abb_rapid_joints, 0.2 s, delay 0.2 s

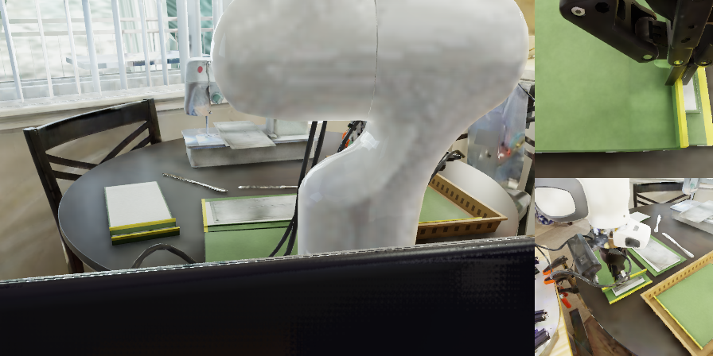R joints -10 11 -10 -160 16 170 -34, 332 -146 47, -2 1 -100, -2 -100 -1, 4. Camera -407 143 433, 93 -14 -34, -15 -99 0
MoveAbsJ [-9.8,11.1,-9.7,-160.2,16.4,169.8,-33.6], vmax, fine, tool0;
g_MoveTo 3.7;

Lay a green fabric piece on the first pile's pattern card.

MoveAbsJ [-11.6,12.5,-7.9,-159.6,17.3,172.1,-36.0], vmax, fine, tool0;
g_MoveTo 27.3;
